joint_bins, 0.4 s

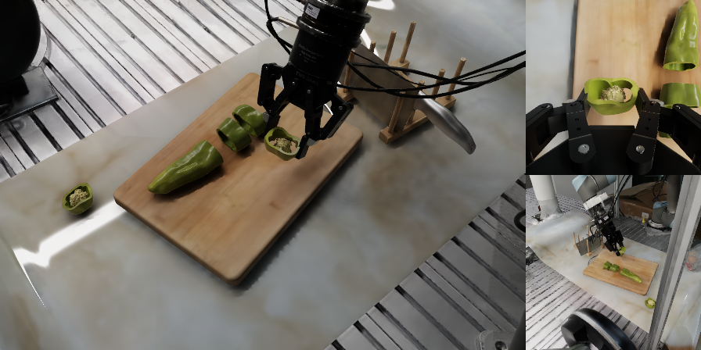R joints -26 -76 97 -89 -67 -131, 513 19 78, -12 52 -85, 98 21 -1, 53. Camera 136 399 712, 45 -40 -80, -65 -76 1

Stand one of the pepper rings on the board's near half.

120 141 131 138 139 110 157
